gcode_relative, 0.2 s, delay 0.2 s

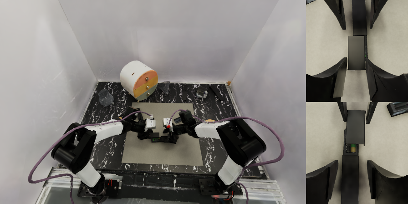R 266 -42 42, -1 88 -47, 100 2 2, 56. L 269 38 64, -2 -83 -56, -100 2 0, 34. Camera -81 8 817, 62 2 -78, -1 -100 -3

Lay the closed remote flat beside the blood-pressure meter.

T1 G91 G1 X0.1 Y0.1 Z0.4 A0.0 B0.0 C0.0 S55.9
T2 G91 G1 X-1.6 Y-1.4 Z-6.4 A0.1 B0.3 C0.2 S18.2
